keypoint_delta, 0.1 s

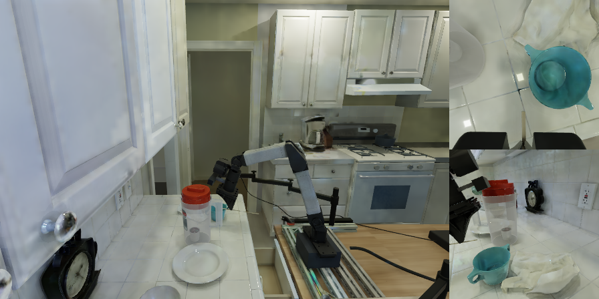R 34 557 999, -29 95 10, 25 -3 97, 2. Camera 871, 0 26 97, 100 0 0

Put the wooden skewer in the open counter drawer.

R523491472478491496467490488
